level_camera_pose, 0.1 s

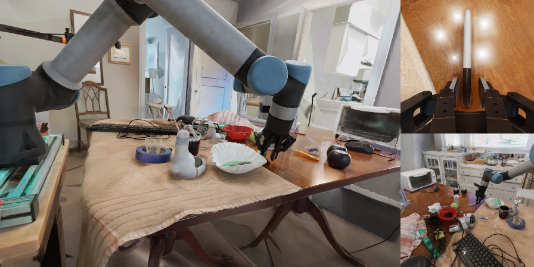R 248 209 646, 0 94 34, 100 0 0, 26. Camera 237, 2 23 97, 100 -8 0
R562552411500594534600500500026

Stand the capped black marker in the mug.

R561554412499594534600501500026
